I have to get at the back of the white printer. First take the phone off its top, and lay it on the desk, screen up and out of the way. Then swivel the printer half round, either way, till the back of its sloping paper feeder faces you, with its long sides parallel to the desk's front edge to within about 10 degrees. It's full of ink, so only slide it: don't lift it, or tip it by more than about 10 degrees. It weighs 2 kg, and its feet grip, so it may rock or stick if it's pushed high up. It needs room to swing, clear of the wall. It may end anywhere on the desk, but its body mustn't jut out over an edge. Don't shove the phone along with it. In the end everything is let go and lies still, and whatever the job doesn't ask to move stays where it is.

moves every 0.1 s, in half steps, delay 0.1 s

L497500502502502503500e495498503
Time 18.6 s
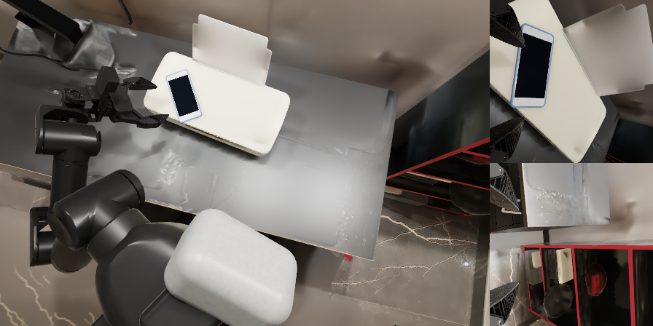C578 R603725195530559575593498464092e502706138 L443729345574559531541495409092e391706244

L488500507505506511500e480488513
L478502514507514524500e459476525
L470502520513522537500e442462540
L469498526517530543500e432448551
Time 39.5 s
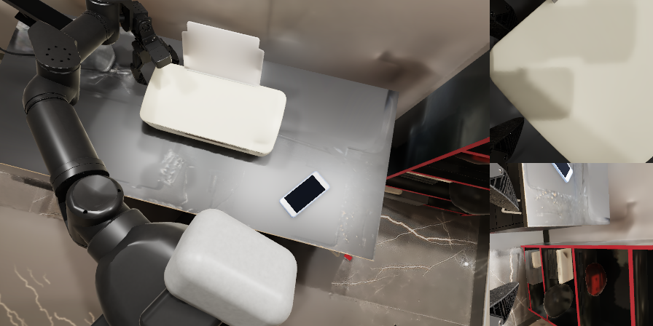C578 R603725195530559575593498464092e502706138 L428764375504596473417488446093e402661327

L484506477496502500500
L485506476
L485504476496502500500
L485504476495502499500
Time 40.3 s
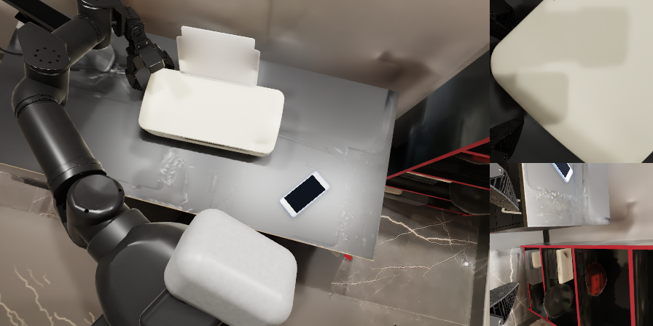C578 R603725195530559575593498464092e502706138 L425764370507595471417489446093e397660325

L486506473495502499500
L486504473
L486504473497502499500
L487506475497502499500
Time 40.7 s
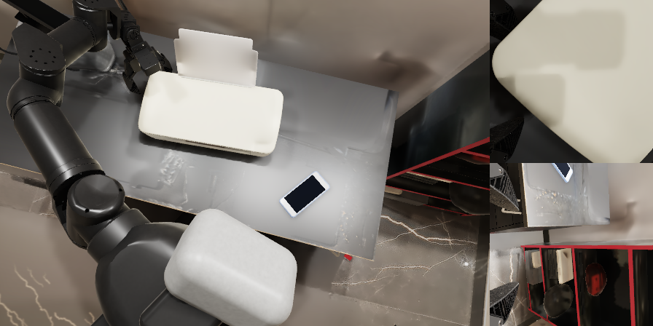C578 R603725195530559575593498464092e502706138 L423764367508595470416490446093e395659324

L487506475496502498500
L487506475
L489504478
L490504480
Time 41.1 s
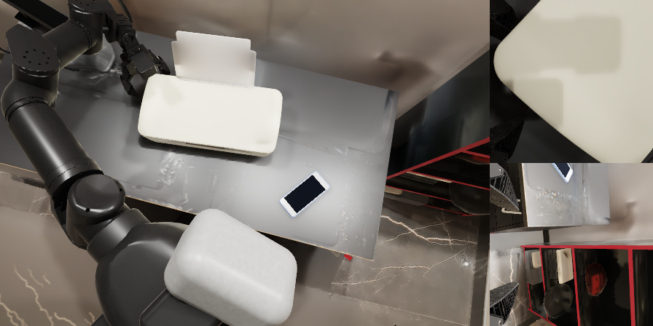C578 R603725195530559575593498464092e502706138 L422765365510595469416492446093e393658323

L491504477497504499500
L492504479
L492504479
L492504479497502499500
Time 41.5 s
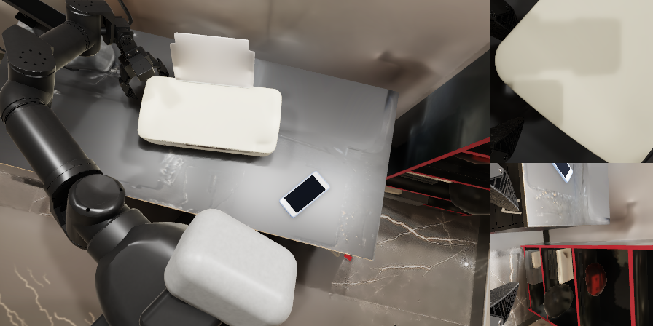C578 R603725195530559575593498464092e502706138 L421765364511595470416492446093e391657322

L492506479
L493506481
L492504479496502500500
L492504479
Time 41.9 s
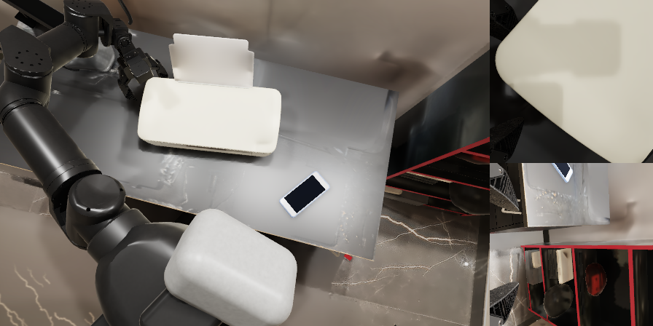C578 R603725195530559575593498464092e502706138 L421765363512594470416494446093e390656321

L493506476
L494506478497504499500
L494504478
L493504476
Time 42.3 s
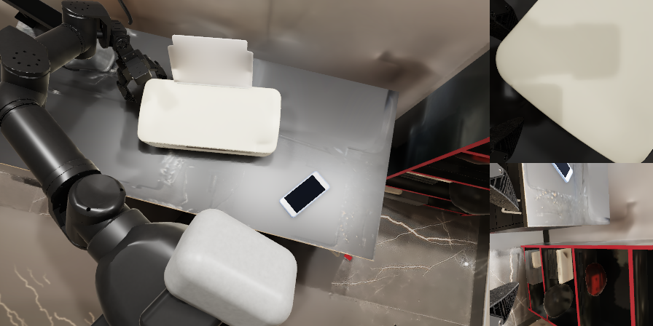C578 R603725195530559575593498464092e502706138 L420765361513594470416494446093e389655320

L494504478497502499500
L495506480
L494504483
L495504484
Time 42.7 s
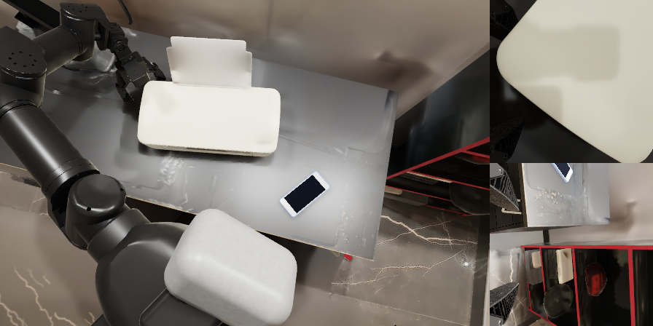C578 R603725195530559575593498464092e502706138 L420765360514594470416495446093e388655320

L495504484
L496504486
L496504486
L496504486
L496504486
L496504486
L496504486
L496504486
L496504486
L496504486
L496504486
L495504480
L492506472496504498500
L490506469
L489506467
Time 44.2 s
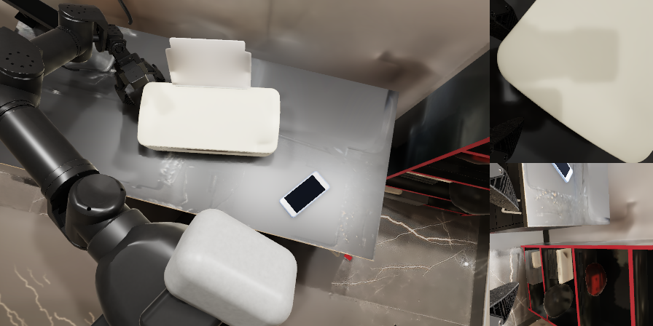C578 R603725195530559575593498464092e502706138 L419765358515594470416496446093e387654319

L490504469497502499500
L492504467
L492506467496502498500
L492506467
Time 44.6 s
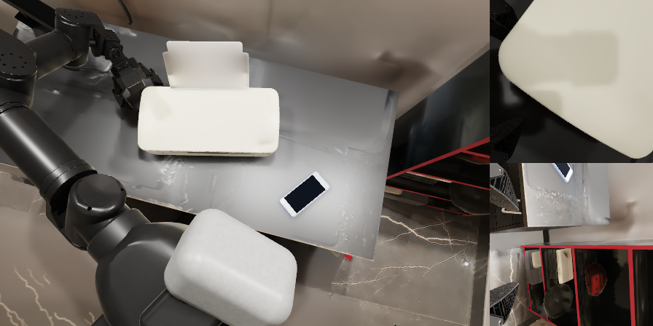C578 R603725195530559575593498464092e502706138 L418765355517594470416498445093e384652317

L491504466497504499500
L491504466499504498500
L494504466
L494504466496502498500
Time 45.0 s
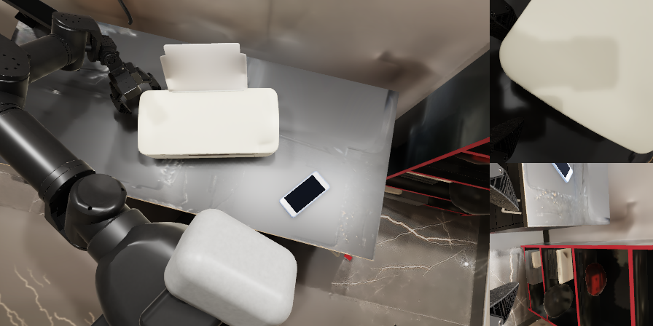C578 R603725195530559575593498464092e502706138 L417766351518594471416500446093e382650315

L495504468
L494504466496502498500
L495504465
L494504464497504499500
